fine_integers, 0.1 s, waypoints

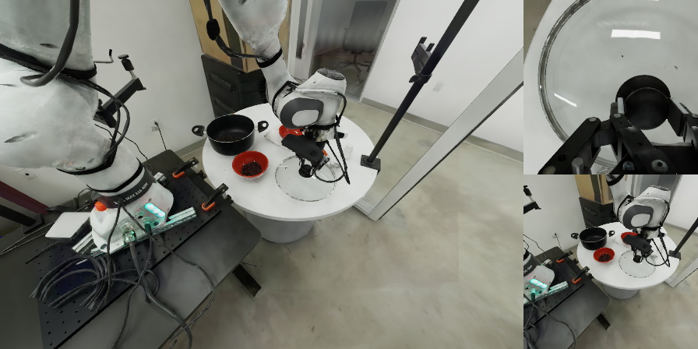R 494 -266 98, 0 1 -100, 6 100 1, 46. Camera 53 -462 595, 46 47 -76, 69 -73 -3
49405,-26569,9799,-924,-31363,-154,4560

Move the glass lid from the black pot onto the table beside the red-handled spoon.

50069,-27064,6660,-850,-31415,-39,488
